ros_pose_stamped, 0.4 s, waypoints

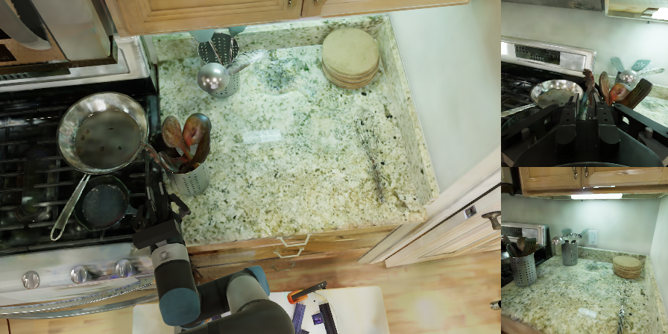R 455 228 263, 96 18 -23, 21 -97 13, 22. Camera 101 50 1227, 38 -4 -93, -12 -99 0
pose: {position: {x: 0.4549, y: 0.2277, z: 0.2629}, orientation: {x: -0.775, y: -0.123, z: -0.619, w: 0.015}}
gripper: {position: 0.0220}

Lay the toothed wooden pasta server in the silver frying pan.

pose: {position: {x: 0.4613, y: 0.2145, z: 0.2696}, orientation: {x: -0.742, y: -0.171, z: -0.648, w: -0.012}}
gripper: {position: 0.0221}
